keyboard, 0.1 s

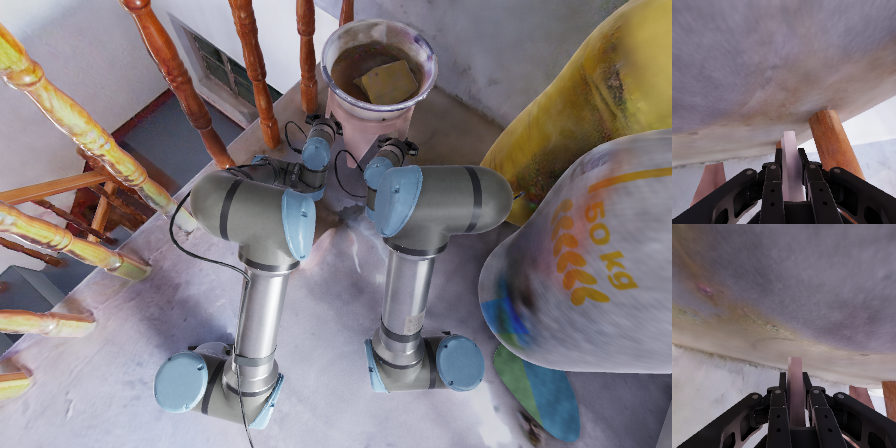R 268 915 630, 39 57 73, -92 18 36, 20. L 13 910 711, 10 56 82, -96 -17 23, 21. Camera 992, 4 94 33, 100 -5 0

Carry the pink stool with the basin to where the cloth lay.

R> a11 s13 q1 x20 L> a12 s16 q1 x21
